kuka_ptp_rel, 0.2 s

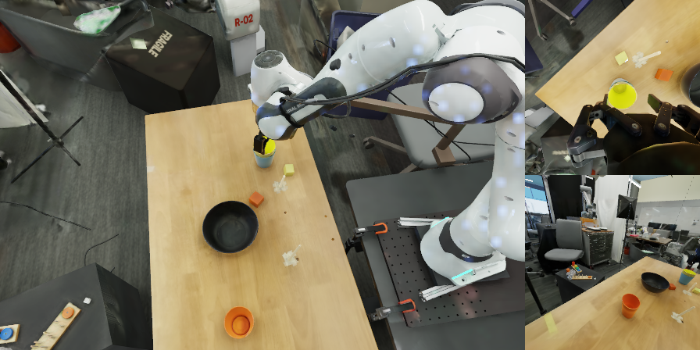R joints -36 28 -5 -115 2 143 -10, 457 -400 135, -1 -1 -100, 53 85 -2, 88. Camera 546 222 1006, -6 -50 -86, -99 11 0

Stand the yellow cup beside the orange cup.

PTP_REL {A1 -0.44, A2 0.51, A3 -0.04, A4 0.58, A5 0.21, A6 -0.03, A7 -0.14}
